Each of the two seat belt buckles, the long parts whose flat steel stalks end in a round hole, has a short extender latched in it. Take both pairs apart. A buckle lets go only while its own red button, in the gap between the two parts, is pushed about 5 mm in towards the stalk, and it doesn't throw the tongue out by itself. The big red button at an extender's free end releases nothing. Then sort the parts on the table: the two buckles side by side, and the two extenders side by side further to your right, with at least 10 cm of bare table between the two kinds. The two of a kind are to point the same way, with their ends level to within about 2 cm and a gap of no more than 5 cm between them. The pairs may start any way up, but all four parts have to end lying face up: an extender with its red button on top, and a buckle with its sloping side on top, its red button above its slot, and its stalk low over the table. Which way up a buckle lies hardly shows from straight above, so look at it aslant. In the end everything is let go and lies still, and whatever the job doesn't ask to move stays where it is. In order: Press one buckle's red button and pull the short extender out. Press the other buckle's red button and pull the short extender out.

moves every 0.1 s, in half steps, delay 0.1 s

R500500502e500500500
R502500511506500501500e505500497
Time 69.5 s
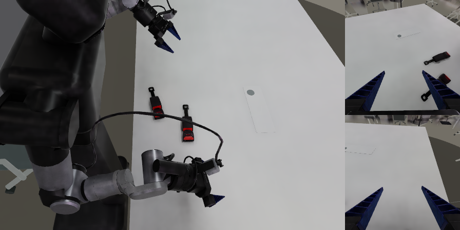C555 R543712325580558516522497402104e424677307 L506685482575561473468498405104e396652476

R502502521514502503500e510500494
R504504530517502506500e514500491
R503504540521502509500e519500490
R502502548526502510500e521498486
R499504553530502513500e522498482
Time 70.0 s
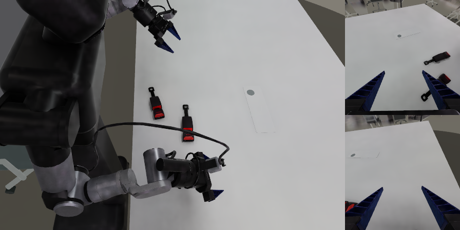C555 R544712334577558525519517403104e428676305 L506685482575561473468498405104e396652476

R498506557533504518500e527496481
R495504560534506520500e531496482
R490504561536506522500e531494480
R486506562537506527500e533492479
R485508558536508531500e538490478
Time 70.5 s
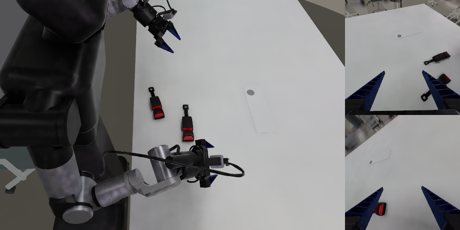C555 R541714350567562542506552415104e435675300 L506685482575561473468498405104e396652476

R481506557535510534500e540490478
R476506552533512538500e542488479
R473504547532512542500e542486479
R472504543529512543500e542484479
R472504535525516544500e542482479
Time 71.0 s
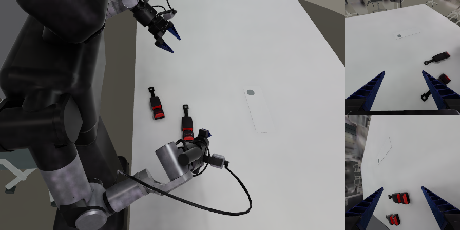C555 R535715364548567556472572437104e445671294 L506685482575561473468498405104e396652476

R471504528522516548500e542480479
R471502522520518549500e542478479
R474500515518520549500e537476480
R473500512514520548500e535476481
R476498505510522547500e535476481
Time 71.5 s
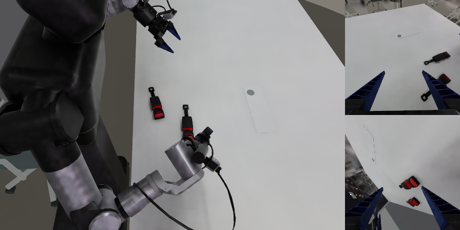C555 R526715370527573563430559460104e455666289 L506685482575561473468498405104e396652476

R477496501508520545500e533474483
R480494498507520543500e530474484
R483494494505522542500e528476486
R487492493503522540500e525476487
R490492492500520535500e523478489
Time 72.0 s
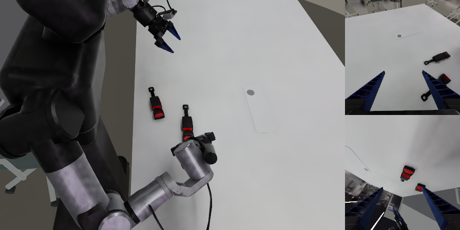C555 R521713370509576565406527481104e462660285 L506685482575561473468498405104e396652476

R492492492499518531500e521480490
R493492492500516529500e518482492
R496494491501512525500e516484493
R497494493500510518500e511486494
R497496493499508512500e508490493
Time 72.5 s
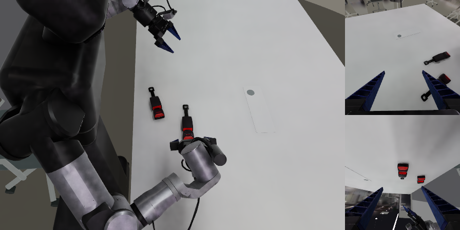C555 R519710368499576565400504494104e466656283 L506685482575561473468498405104e396652476

R499498496499504506500e503494497
Re502498498
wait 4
L500500498e500500500
L504502493496498501500e504502501
L509506486491498502500e508504502
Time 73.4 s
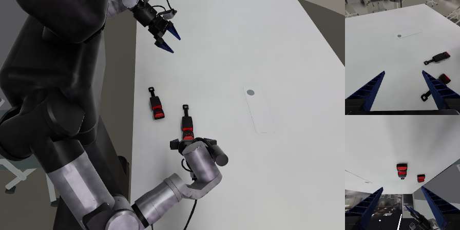C555 R519710368498577564400500497104e467655282 L506686481574561473469496405104e396652476

L513508478487496503500e514506501
L516510473482494506500e516508502
L520514466478494507500e520510502
L523516460475494509500e524510503
L525516452471494510500e526512502
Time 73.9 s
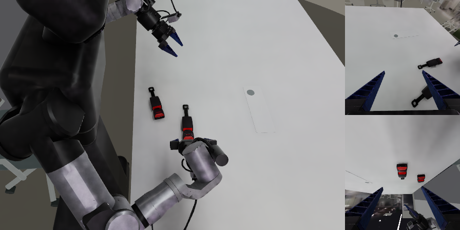C555 R519710368498577564400500497104e467654282 L511689473572560466475478406104e401654476

L528516447469492512500e528512502
L528518441468492513500e533512501
L528518437467492517500e534512502
L527518432465490519500e538512502
L526518428467492521500e541512501
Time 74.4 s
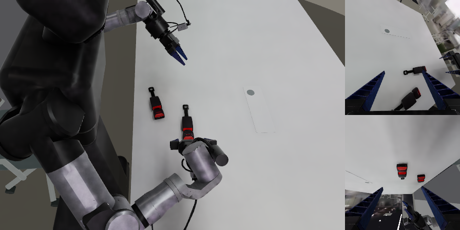C555 R519710368498577564400500497104e467654282 L518693457568558454488447416104e409657476

L525520424466492525500e545510500
L524518419465492527500e547508500
L520520418467492530500e545508500
L518520418468490532500e548506498
L516518420470490534500e550504497
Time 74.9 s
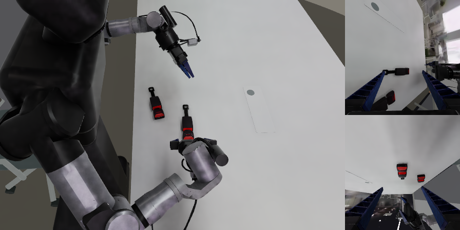C555 R519710368498577564400500497104e467654282 L523698436557558441514423438104e421660476

L511520421473492537500e550504497
L507520422475492538500e550502497
L505520423477490538500e548500496
L502522427481490541500e548498494
L497522430485490540500e550496495
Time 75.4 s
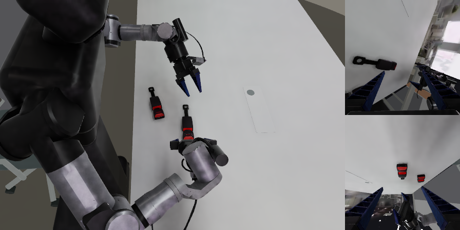C555 R519710368498577564400500497104e467654282 L525703416542561433548422459104e433660475

L494522435487490540500e546494494
L492524443489490541500e546492494
L493524449493488539500e546490494
L490526455498486538500e543490493
L489526459500486537500e541488493
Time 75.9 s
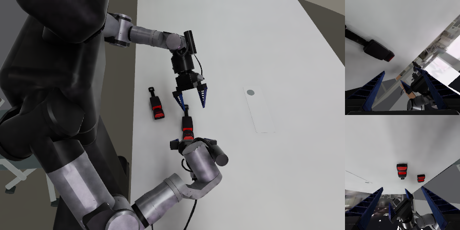C555 R519710368498577564400500497104e467654282 L523709401526568431578444474104e445658473

L489526465500486535500e541486491
L492526474503486533500e539486490
L490526479505486534500e537486492
L489524483506486530500e535486491
L490524488508486526500e530486492
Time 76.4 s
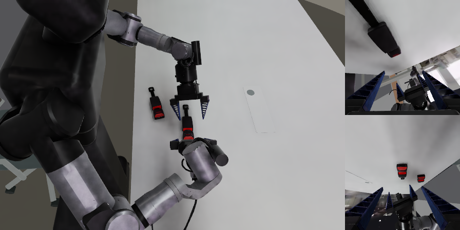C555 R519710368498577564400500497104e467654282 L520716394512575435595472485104e455655471

L493524492509486525500e528486494
L495522497507486522500e526486493
L496520499508486520500e522486495
L496516501509488516500e520488494
L498512502507490514500e517490496
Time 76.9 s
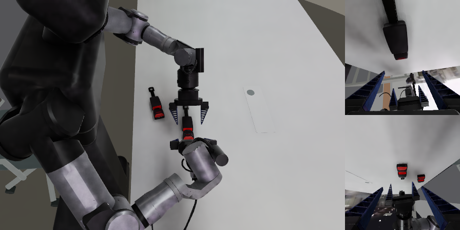C555 R519710368498577564400500497104e467654282 L518721392504581442600493497104e461651469

L499512506506490511500e513490497
L499510504506492510500e511492498
L499508504505496505500e509494498
L500504502502498502500e504498499
Le500500500
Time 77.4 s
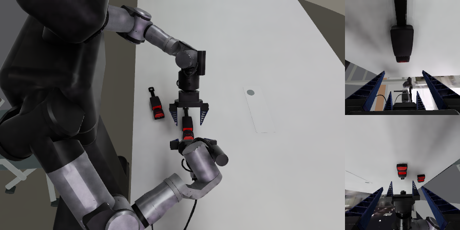C555 R519710368498577564400500497104e467654282 L518723393502584445600499502104e463650469

hold
hold
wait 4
L500512498500500500469
L501524496500498500469
L497530493502498500482
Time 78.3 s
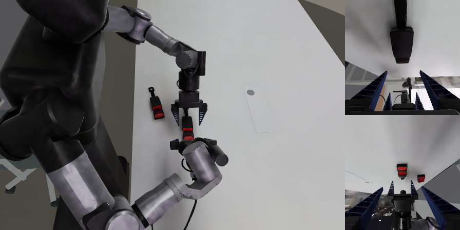C555 R519710368498577564400500497104e467655282 L518725393502584445600500504083e463650468

L499522496
R499504506500500500460 L499522494
R500508510500500500460 L500526492
R499510514502500500460 L498530491
R499510512502500500460 L498530491
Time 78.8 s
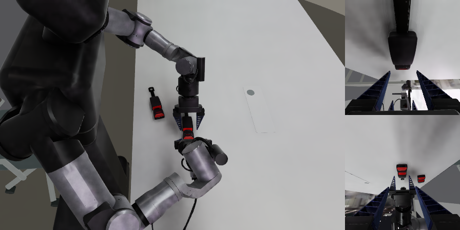C555 R519711369498577564400500497058e468655283 L518732391503584446600500504073e463653465

R500510510500500500460 L499524494
R499514514500500500460 L499516496
R500516520500500500474 L499514496
R499518522500498500492 L499514494
R499518522 L499514494
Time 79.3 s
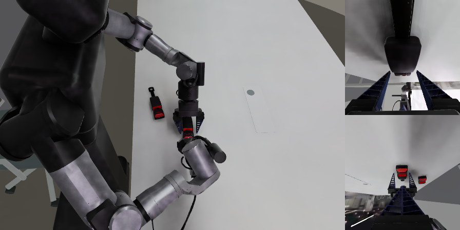C555 R519715372498577564400500496000e468657286 L518736390503584446600500505073e464655462

R500518520 L499514496
R499518522 L498508498500500500460
R499518522 L498502498500500500460
R499516522 L500500498500500500460
R500514520 L500500498500502500460
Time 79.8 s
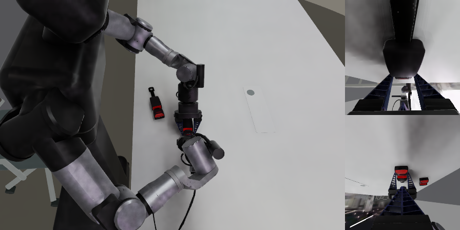C555 R518720378497577564400500496000e469659290 L518738390503584446600500505053e464656461

R500514518 L500500498500502500460
R498514516 L498500500500500500460
R499508512
R499506512
R499508512
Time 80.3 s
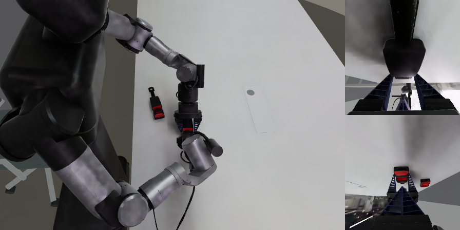C555 R518723381497577564400500496000e469660294 L518738389502584446600500505053e464656461

R499508512
R499508512
R499506512
R500506510
R500504508
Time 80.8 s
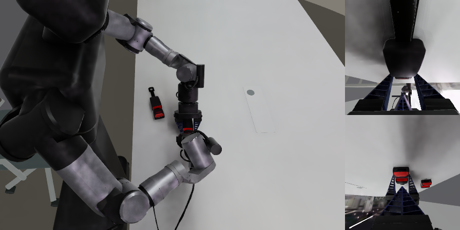C555 R518725384497577564400500496000e470661296 L518738389502584446600500505053e464656461

R500504508
R500506510
R500504508
R498504508
R500504508
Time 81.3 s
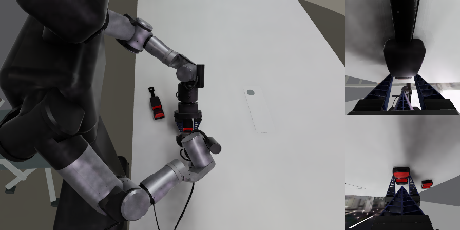C555 R518726385497577564400500496000e470661297 L518738389502584446600500505053e464656461

R500504510
R500504510
R500506510
R500506508
R499502506
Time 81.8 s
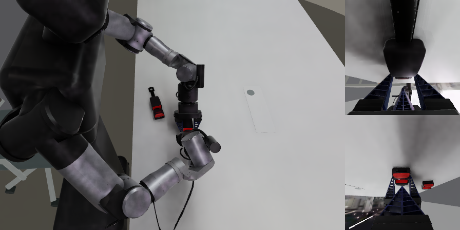C555 R518728387497577564400500496000e470662299 L518738389502584446600500505053e464656461

hold
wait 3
R499510512
R500520518
R501526525
R502528527
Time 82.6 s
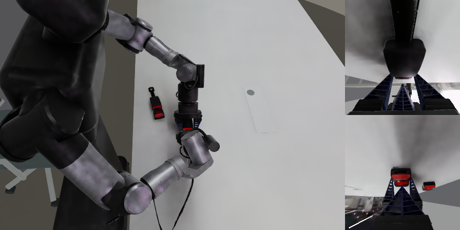C555 R518730390497577564400500496000e470663302 L518738389502584446600500505053e464656461

R500518516
R501512513
R502512517
R499508514
R500504510
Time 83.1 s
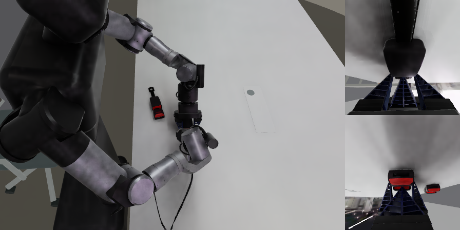C555 R518735395497577564400500496000e471664307 L518738389502584446600500505053e464656461

R501502513
R500500516
R500500518
R498498518
R498496520 L499500496
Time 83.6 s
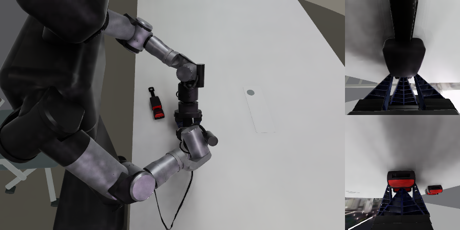C555 R518735398497577564400500496000e472663310 L518738390503584446600500505053e464656461

R498498518 L499500494
R501500513e512492503 L501500496
R501500504e511492498
hold
hold
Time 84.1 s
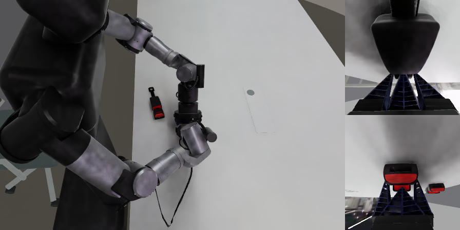C555 R518735401497577564400500496000e473663310 L518738389502584446600500505053e464656461

hold
R500492490
R500484484
R500480482
R502478482
R502478482
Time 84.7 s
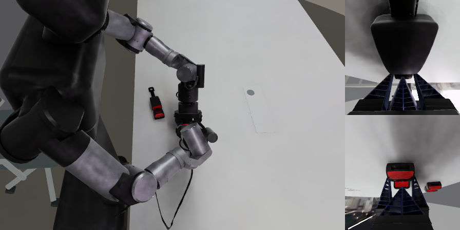C555 R518731397497577564400500496000e473662306 L518738389502584446600500505053e464656461

R500480482 L499500494
R500480480 L499500485
R501480478 L498498481
R501480478 L498498481
R498480479 L498498481
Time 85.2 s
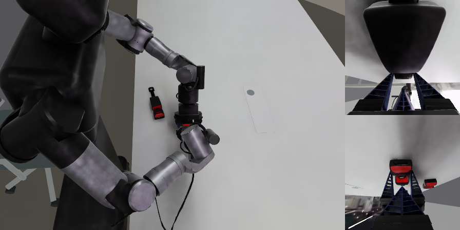C555 R518726392497577564400500496000e473660300 L518738387502584446600500505053e464656460

R500480480 L500498480
R500480480 L500496480
R501488486 L499496485
R500490484 L500496484
R498486479 L499494475
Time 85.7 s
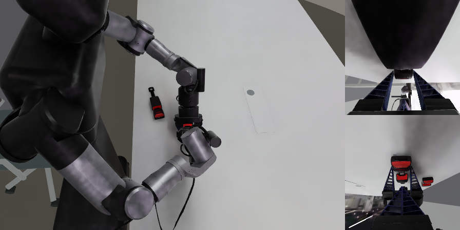C555 R518722387497577564400500496000e472659295 L518738383502584446600500505053e466657457

R502484474 L501492469
R501484476 L501494469
R501484476 L501494469
R501484476 L500494471
R501484476 L500494473
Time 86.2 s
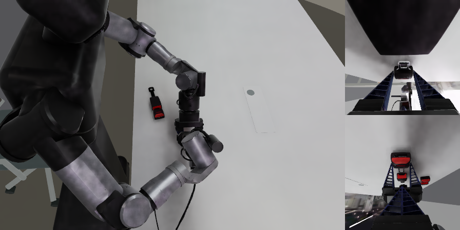C555 R519718380497577564400500496000e471657291 L519736376502584446600500505053e467657454

R500490484 L500496482
R500492484 L500496480
R499490477 L501496476
R502488472 L500496471
R502488474 L500498473
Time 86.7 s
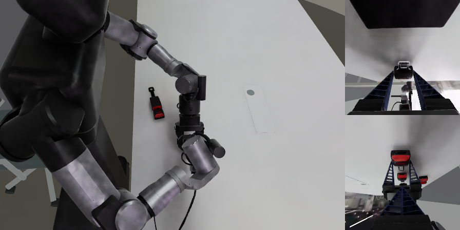C555 R519716375497577564400500496000e470656286 L519736370502584446600500505053e469657451

R502488474 L500496471
R500488473 L500496471
R500488473 L500496471
R500494482 L500498482
R502494482 L500500484
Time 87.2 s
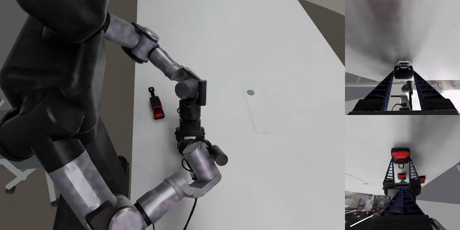C555 R519713369497577564400500496000e468654282 L519735364502584446600500505053e471658446

R501492476 L500504480
R503492470 L500502473
R500494471 L501502476
R500494471 L501504476
R500492471 L499504475
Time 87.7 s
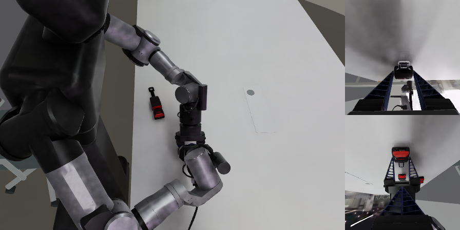C555 R519711362497577564400500496000e467652279 L519736358502584446600500505053e472658442

R502492474 L499502477
R502494482 L502502484
R500496482 L501502488
R500498480 L500504490
R501498478 L500502490
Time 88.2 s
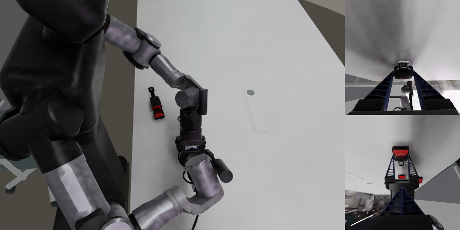C555 R519710356497577564400500496000e466650276 L519737355502584446600500505053e472658438

R500498480 L500502490
R502500482 L500502490
R502500484 L498502491
R502498484 L500502492
R501498486 L500502492
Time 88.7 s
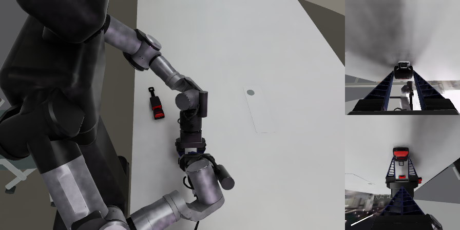C555 R519709352497577564400500496000e465649274 L519738353502584446600500505053e473658436

R501500488 L499502494
R501500488 L499502494e508492500
R500500490 L499500494e510490500
R500500490
R500500490
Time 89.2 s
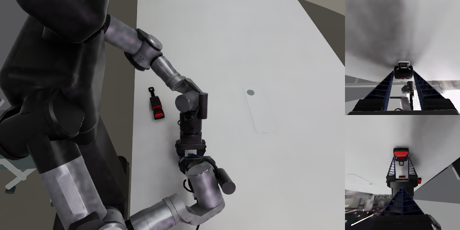C555 R519709350497577564400500496000e464649273 L519738351502584446600500504053e474657435

R503500488
R501500488
R501500488
R500500490
R500500490
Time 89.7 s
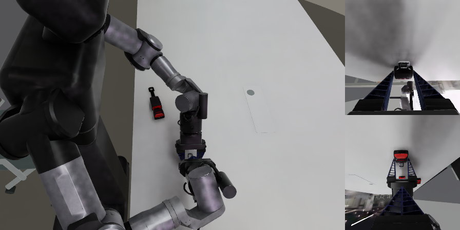C555 R520709348497577564400500496000e464648272 L519738351502584446600500505053e474657436

R501500488
R502500490
R501500494 L500500500500500500516
L500500500500500500516
L500500500500500500513
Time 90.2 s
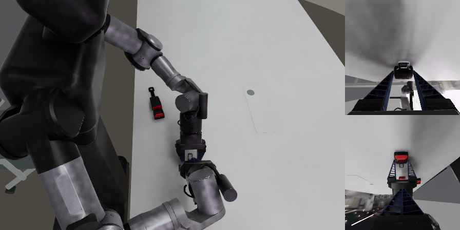C555 R520709346497577564400500496000e463648272 L519738351502584446600500505061e474657436

hold
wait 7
L498476508
L498452516
L490426535
L481410549498498498500
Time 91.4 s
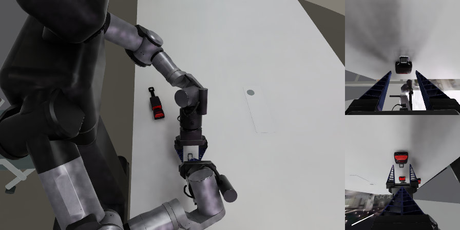C555 R520709346497577564400500496000e463648272 L519732355502584446600501506068e474655441

L481440541
L481474522498500498500
L483488521
L489488524500498500500
L489488524
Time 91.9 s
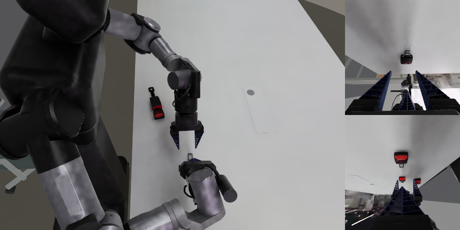C555 R520709346497577564400500496000e463648272 L515720364504584446600500508068e472651456

L487488524500496500500
L487488522
L487486522
L493492515
L491496514500498500500
